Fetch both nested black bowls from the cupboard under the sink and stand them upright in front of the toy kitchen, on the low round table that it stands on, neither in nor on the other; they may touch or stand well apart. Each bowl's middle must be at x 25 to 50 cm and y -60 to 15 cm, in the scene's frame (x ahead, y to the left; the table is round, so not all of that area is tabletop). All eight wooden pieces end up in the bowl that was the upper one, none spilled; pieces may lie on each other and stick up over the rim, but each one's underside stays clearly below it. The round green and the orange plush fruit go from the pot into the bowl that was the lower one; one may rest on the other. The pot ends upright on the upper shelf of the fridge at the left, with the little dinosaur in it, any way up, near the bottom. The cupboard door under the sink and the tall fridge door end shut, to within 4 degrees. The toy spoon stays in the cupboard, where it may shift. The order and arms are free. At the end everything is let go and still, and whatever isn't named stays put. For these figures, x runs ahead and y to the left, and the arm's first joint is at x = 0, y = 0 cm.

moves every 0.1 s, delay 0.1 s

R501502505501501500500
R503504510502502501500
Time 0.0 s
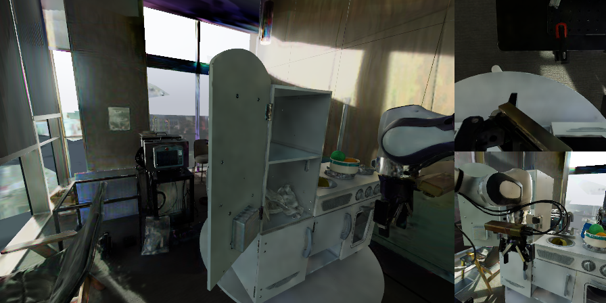C512 R619582362507599491409503458089e628492253

R507509523505505502500
R511513535508507503500
R512512529506507502500
R514514532507508502500
R516514536508508501500
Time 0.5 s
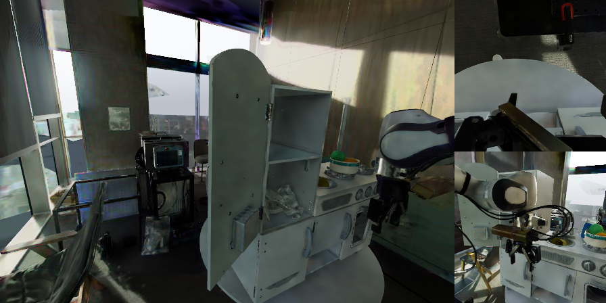C512 R620585371503600498407502463089e628490257

R517515542509509502500
R519517544509510502500
R520518546509511502500
R520517547509511501500
R520516548509510501484
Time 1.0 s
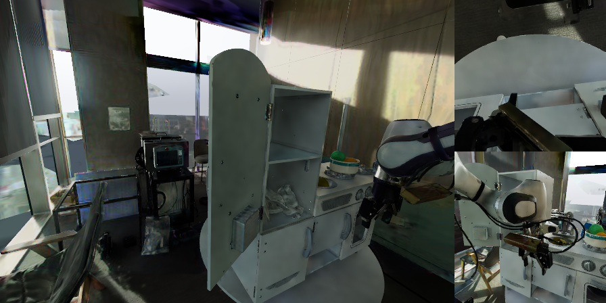C512 R625591386500599511404502473089e626486267

R519515549510510502484
R519514549510510502486
R518515549510511503481
R516515549509511503484
R515514546508510503487
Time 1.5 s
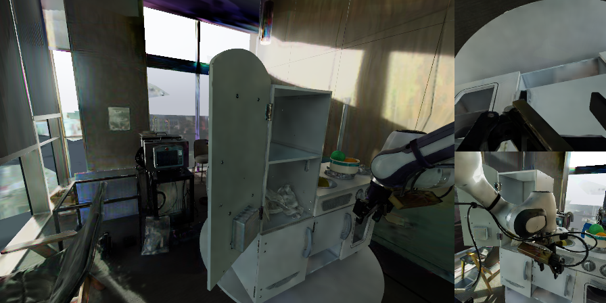C512 R631597401499597525401503484060e625483280

R511511537506508502500
R508509533505507502489
R506507530505506502489
R505505527505505503491
R505504524505505502500
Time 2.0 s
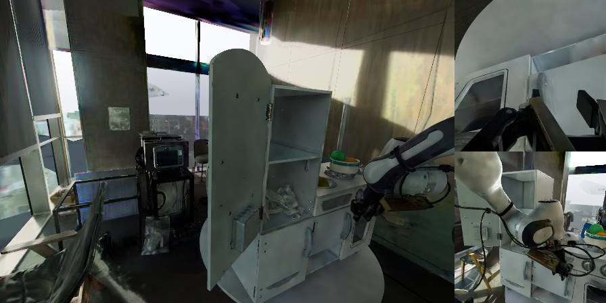C512 R635601412500595532400502493046e624481291

R505503521504503502500
R504502518503502501500
R504502517503502501500
R504502516503502501500
R504502516503502501500
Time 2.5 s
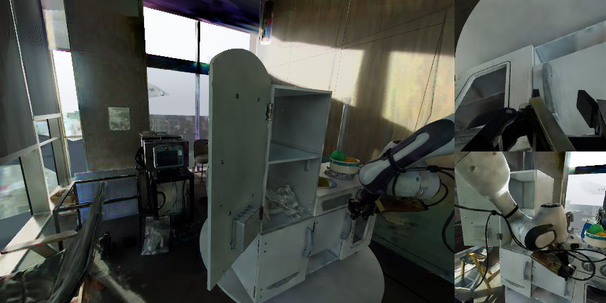C512 R636602416500594535400501497046e623481297

R504501514
R503500512
R502499509
R502498508
R502498506
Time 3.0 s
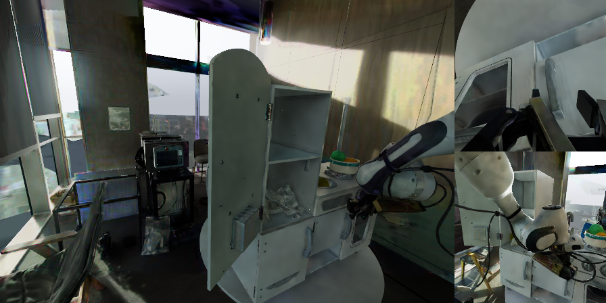C512 R637603418500593536400501498046e622482300

R501498506
R501498505
R500499504
R500500502
hold
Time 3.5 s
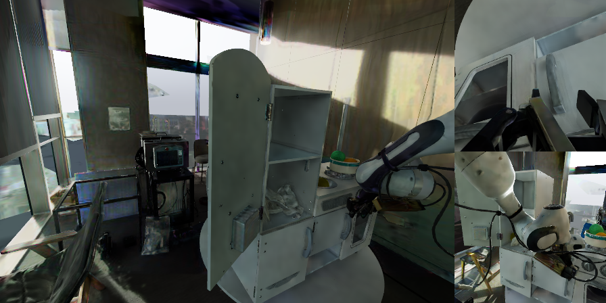C512 R637602420499593537400500498046e622482300

hold
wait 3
R500503501
R500506502
R500516506
R500525510
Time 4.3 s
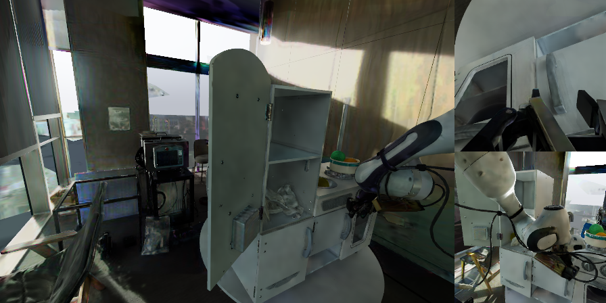C512 R637604420499593537400500498046e621482303

R500531512
R501535515
R501529514
R502522512
R502512508
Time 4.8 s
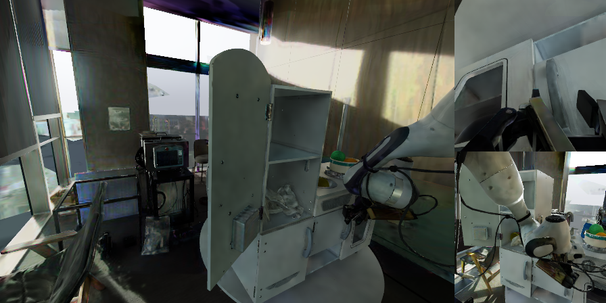C512 R637614424499593537400499498046e617484313

R502505505
R501500503
R500499502
R499499501501500500460
R499499500500500500460
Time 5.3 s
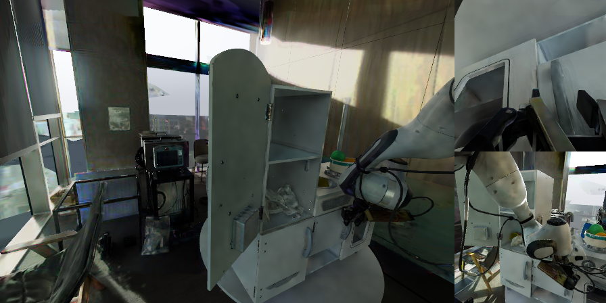C512 R637615425500593537400501498043e616485317

R499500500500500500460
R499500500500500500467
R502500499500500500477
R504500499500501500482
R504500499500501500482
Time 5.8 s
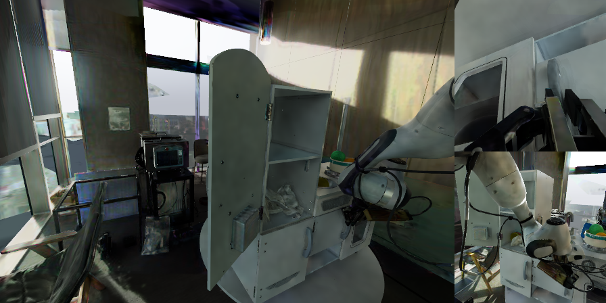C512 R636615425499593537400501497019e616484316

R504500499500501500482
R504500499
R504500499
R504500499
R504500499
R505500495499503500490
R506500491498504501490
R508500479496509501490
R510500468494513501490
R511500456492518501490
R511500447491521502490
R508500453492517502490
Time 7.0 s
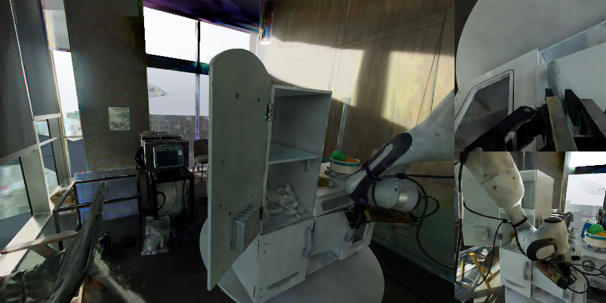C512 R638615416505595531401501513018e619483310

R505500450492517503490
R502500448491518503490
R501500456492515502490
R498500455492514502490
R497500455492514502490
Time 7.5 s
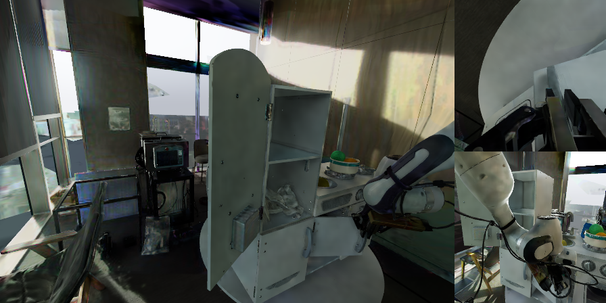C512 R639615404506597523405499530017e623482300

R496500459493513501490
R496500465494510501490
R498500474495507500518
R499499481496504500518
R500499486497502499518
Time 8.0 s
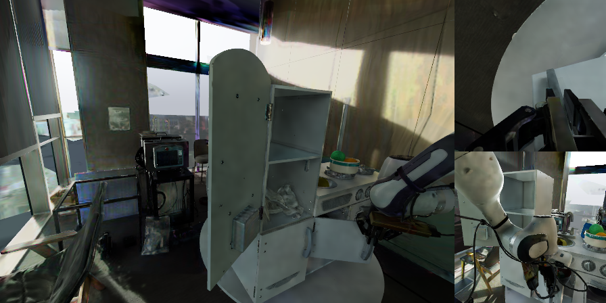C512 R638616396506598517409498541025e623481294

R499499489498501499510
R497498490
R496498490
R496498492
R497498494
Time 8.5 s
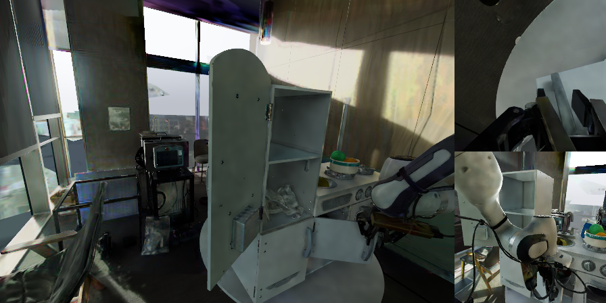C512 R638616394507599516409500542035e624481293

R498498497
hold
hold
R501495500500499500500
R501490500
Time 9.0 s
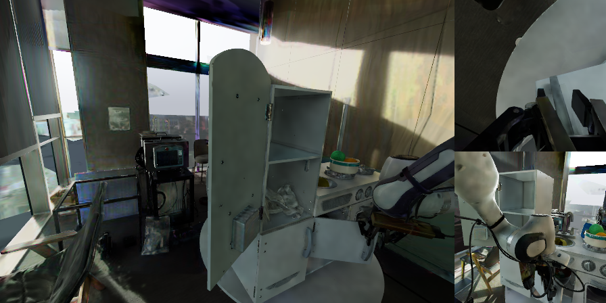C512 R637615393507599516409500542035e624482289

R500473499500496500500
R500458498500495500500
R500443500501493500495
R499433502501491500495
R495439514502491500487
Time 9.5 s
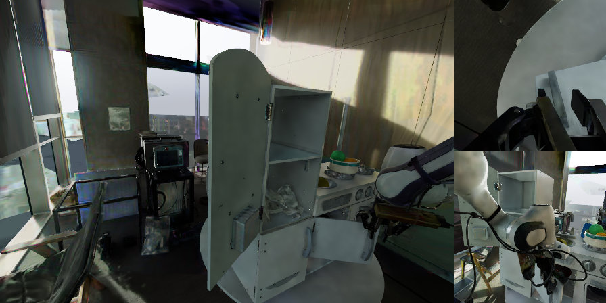C512 R637602392507599515408501539030e625483280

R491449526502492500491
R486471538502493500480
R481489548501494501488
R479502550499495501490
R479516552499496501493
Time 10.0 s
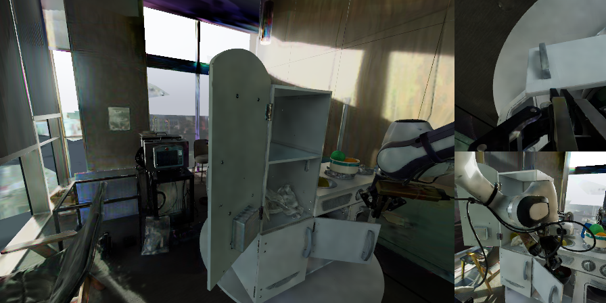C512 R635588400508598520406501533008e626484276

R479526554500496501493
R483526545500497501494
R484535536499496501500
R485541529500496501500
R487535523500496502500
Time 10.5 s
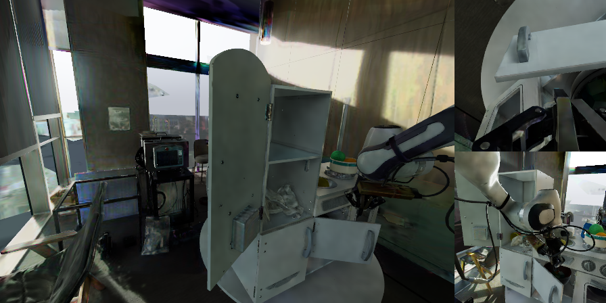C512 R630596410508598520405502531001e623481291

R486534516500496502499
R485533509500496502499
R482525501501495502499
R479518492500494502499
R477509482500493503499
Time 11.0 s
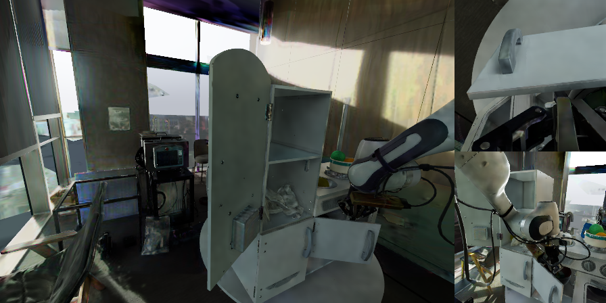C512 R626605410508598518404502527001e621481297

R477502475500492503499
R477498465500491503499
R477495458499489502499
R481495462498490502499
R478496461498489502499
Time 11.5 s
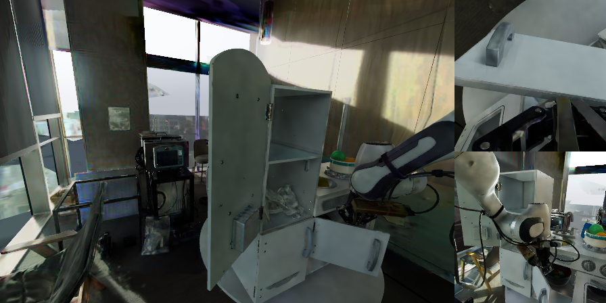C512 R619606399505599516402502520001e623482289

R477497463497488502499
R476498465497488502499
R480499475498490502499
R481499481499491502499
R482499485499491501499
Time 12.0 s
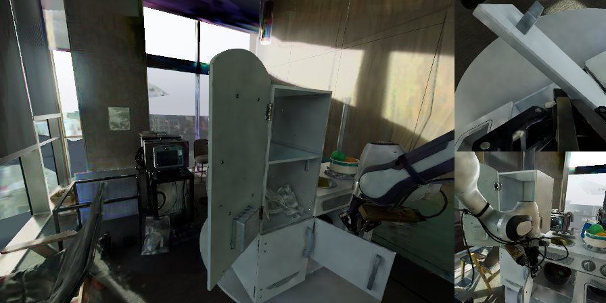C512 R613605388503599514401501510001e626483278

R482500486498491501499
R483500488498491501499
R485500490499492501499
R486500492499493502499
R487500493499493502499
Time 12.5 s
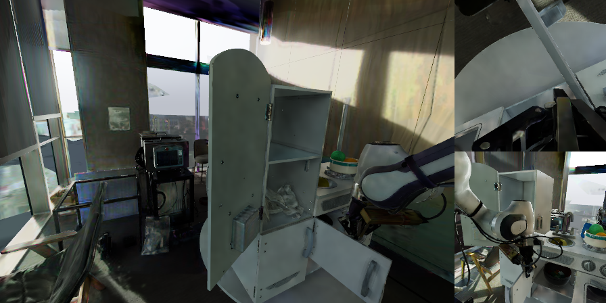C512 R610605384502599512400502503001e627484274

R487500493499493502499
R486500494499494502499
R487500495499495502499
R489500497499496502499
R491500499499496502499
